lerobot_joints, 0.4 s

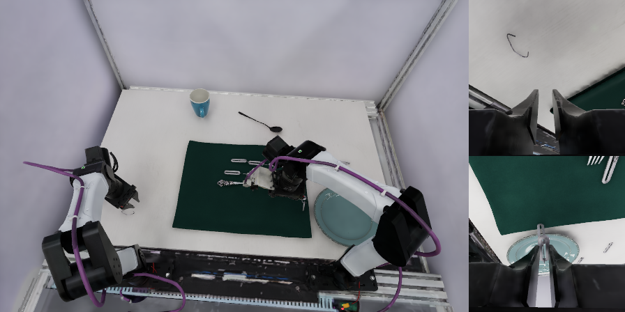R joints 40 88 71 -67 3 -43, 218 -161 131, 11 2 -99, 99 -11 10, 12. L joints 20 70 45 -51 3 -36, 207 349 83, 24 3 -97, 81 -56 18, 19. Camera -162 28 930, 55 0 -84, 1 -100 1
{"right_j1.pos": 40.3, "right_j2.pos": 88.2, "right_j3.pos": 70.5, "right_j4.pos": -67.2, "right_j5.pos": 3.5, "right_j6.pos": -42.8, "right_grip.pos": 14, "left_j1.pos": 20.2, "left_j2.pos": 70.3, "left_j3.pos": 45.0, "left_j4.pos": -50.6, "left_j5.pos": 2.7, "left_j6.pos": -36.4, "left_grip.pos": 22}

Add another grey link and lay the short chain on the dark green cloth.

{"right_j1.pos": 42.1, "right_j2.pos": 94.9, "right_j3.pos": 70.4, "right_j4.pos": -71.9, "right_j5.pos": 8.1, "right_j6.pos": -43.9, "right_grip.pos": 6, "left_j1.pos": 27.3, "left_j2.pos": 86.9, "left_j3.pos": 52.1, "left_j4.pos": -54.7, "left_j5.pos": -0.2, "left_j6.pos": -39.0, "left_grip.pos": 28}
